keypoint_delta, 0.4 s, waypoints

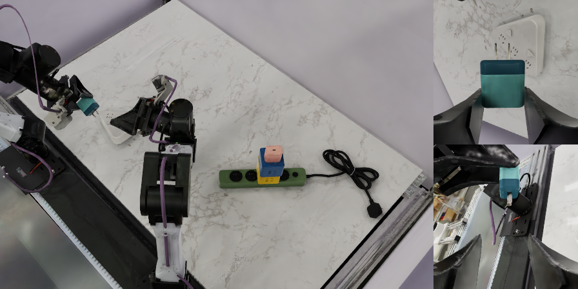R -250 971 736, -91 -3 42, 27 71 65, 50. L -356 965 791, 63 78 0, -72 58 -38, 42. Camera 1175, 0 83 56, 100 0 0

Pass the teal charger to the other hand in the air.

R496504506503501510502496502 L498491501540468523479515491
